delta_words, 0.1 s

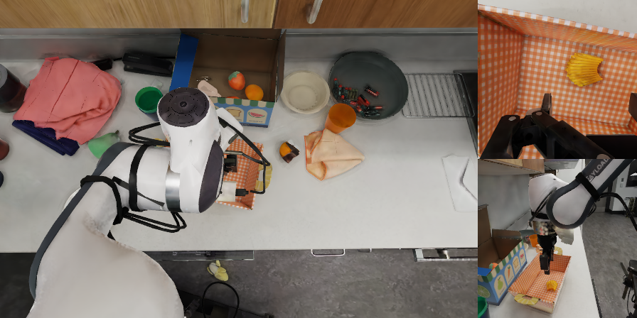R -71 676 184, 1 100 0, -100 1 5, 80. Camera 795, 0 95 30, 100 -1 0

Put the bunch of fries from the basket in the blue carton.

R left 1 up 1 near 7 tipaway 0 close 1
